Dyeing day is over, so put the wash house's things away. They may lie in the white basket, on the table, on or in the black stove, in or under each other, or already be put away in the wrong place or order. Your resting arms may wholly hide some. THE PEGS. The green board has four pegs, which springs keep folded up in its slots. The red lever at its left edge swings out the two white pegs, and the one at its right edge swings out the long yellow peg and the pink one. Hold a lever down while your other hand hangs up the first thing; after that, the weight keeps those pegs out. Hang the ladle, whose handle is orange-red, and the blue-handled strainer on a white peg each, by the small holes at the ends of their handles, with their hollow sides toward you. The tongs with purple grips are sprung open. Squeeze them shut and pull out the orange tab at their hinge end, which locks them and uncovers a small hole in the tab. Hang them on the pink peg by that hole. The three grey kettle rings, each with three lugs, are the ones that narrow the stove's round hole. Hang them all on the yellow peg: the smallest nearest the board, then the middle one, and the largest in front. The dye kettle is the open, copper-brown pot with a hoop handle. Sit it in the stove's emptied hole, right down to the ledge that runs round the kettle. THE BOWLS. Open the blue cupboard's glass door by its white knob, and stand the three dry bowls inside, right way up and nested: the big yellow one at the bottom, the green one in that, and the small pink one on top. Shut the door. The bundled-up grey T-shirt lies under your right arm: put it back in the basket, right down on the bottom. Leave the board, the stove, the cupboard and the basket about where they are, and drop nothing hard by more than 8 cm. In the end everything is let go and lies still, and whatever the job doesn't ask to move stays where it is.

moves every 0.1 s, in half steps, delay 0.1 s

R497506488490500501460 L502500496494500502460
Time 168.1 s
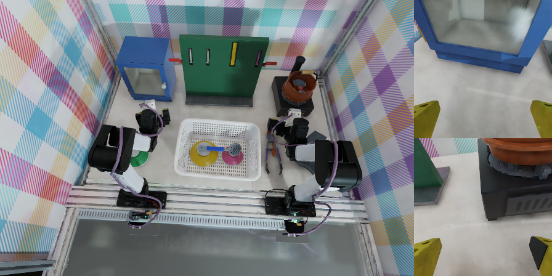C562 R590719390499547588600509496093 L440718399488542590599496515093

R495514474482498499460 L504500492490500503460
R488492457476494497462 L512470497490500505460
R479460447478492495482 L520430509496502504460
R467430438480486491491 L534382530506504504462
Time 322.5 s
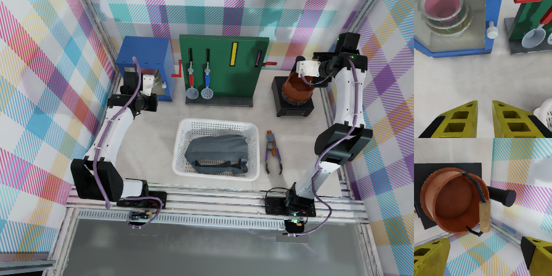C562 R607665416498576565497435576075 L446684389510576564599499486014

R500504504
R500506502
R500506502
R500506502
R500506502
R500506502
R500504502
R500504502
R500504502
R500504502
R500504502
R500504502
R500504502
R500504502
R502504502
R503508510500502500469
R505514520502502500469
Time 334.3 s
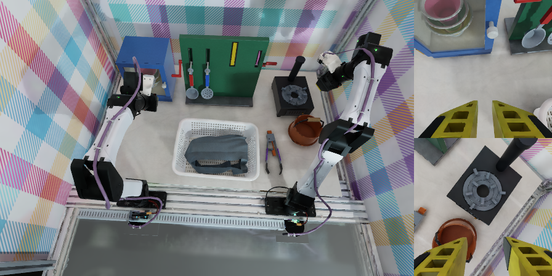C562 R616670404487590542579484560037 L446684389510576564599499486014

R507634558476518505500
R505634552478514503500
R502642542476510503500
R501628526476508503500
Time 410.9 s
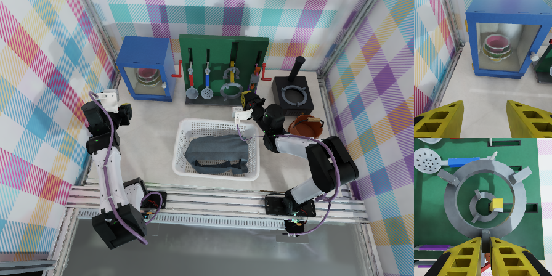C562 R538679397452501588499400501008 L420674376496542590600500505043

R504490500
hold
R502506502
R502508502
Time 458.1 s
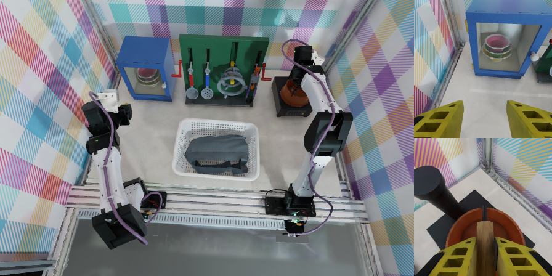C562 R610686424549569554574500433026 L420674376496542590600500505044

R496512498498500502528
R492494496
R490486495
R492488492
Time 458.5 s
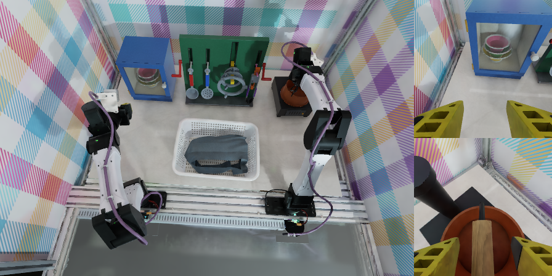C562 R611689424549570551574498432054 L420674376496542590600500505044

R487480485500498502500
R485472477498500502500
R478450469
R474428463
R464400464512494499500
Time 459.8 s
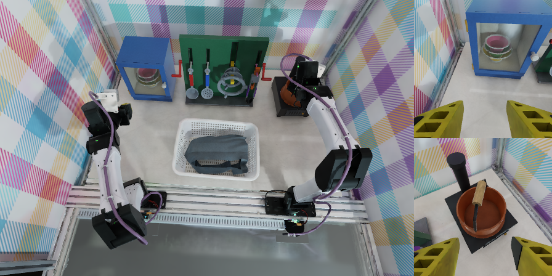C562 R598673397536560572589500455054 L420674376496542590600500505044

R453460412543456482500
R463474434535466486500
R472482453526476491500
R481476483520484495500
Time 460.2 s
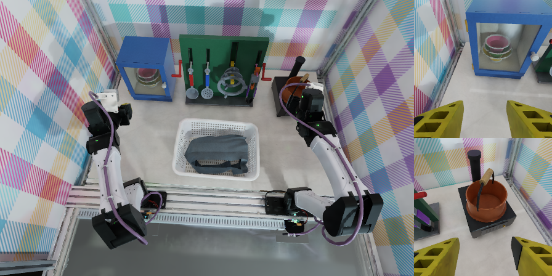C562 R594674383527549583595499469054 L420674376496542590600500505044

R484474499516490497500
R486472505516492499500
R488472505514494499500
R488474503514494499500
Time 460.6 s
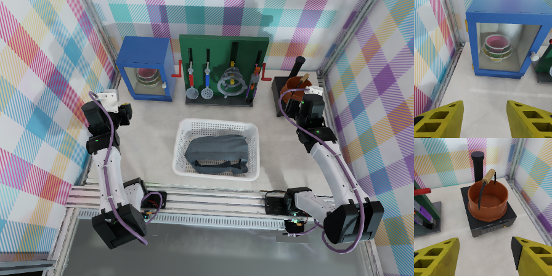C562 R593674382526547584596498472054 L420674376496542590600500505044

R490472503514494501500
R492476500512496501500
R494482500508498502500
R496492502
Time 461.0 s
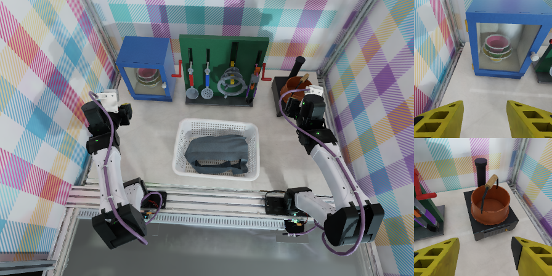C562 R592671382524542587596499474054 L420674376496542590600500505044

hold
hold
hold
hold
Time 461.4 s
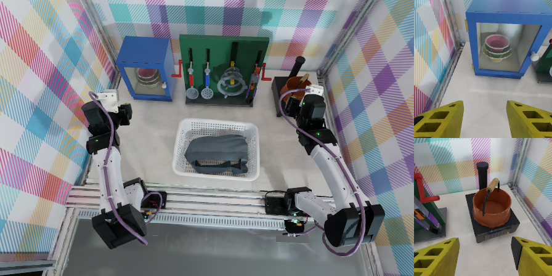C562 R592670382524541588597500474054 L420674376496542590600500505044

hold
hold
hold
hold
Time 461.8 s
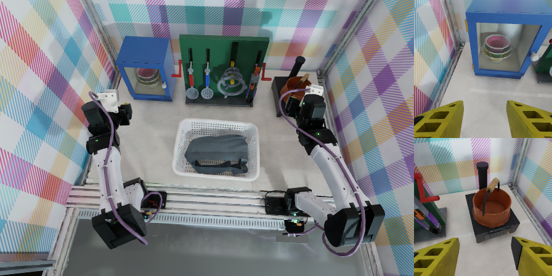C562 R592670382524541588597500474054 L420674376496542590600500505044

hold
hold
hold
hold
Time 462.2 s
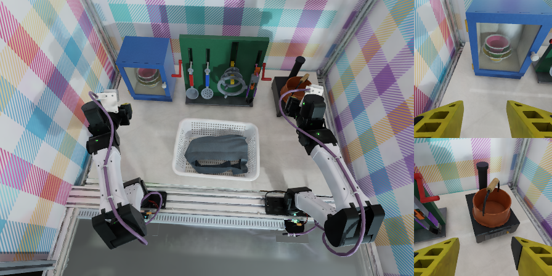C562 R592670382524541588597500474054 L420674376496542590600500505044

hold
hold
hold
hold
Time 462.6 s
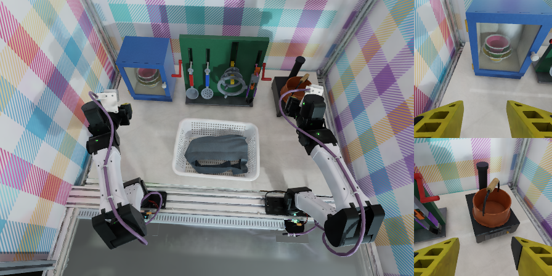C562 R592670382524541588597500474054 L420674376496542590600500505044

done
